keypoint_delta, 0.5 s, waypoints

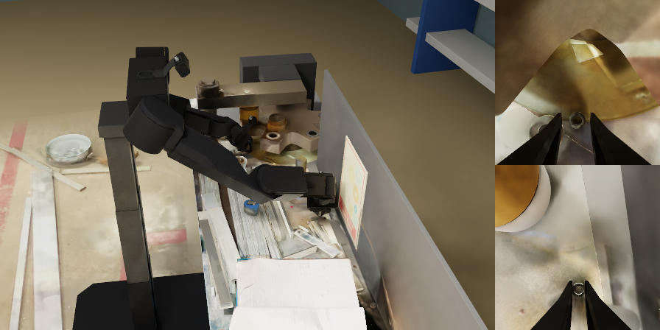R 256 1273 1566, 2 94 35, 100 0 -3, 13. L 0 1265 1970, 42 84 35, 64 1 -77, 31. Camera 1286, 0 56 83, 100 0 0

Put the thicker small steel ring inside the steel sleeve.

R500500500513500500487500500 L500511499504500494498500501
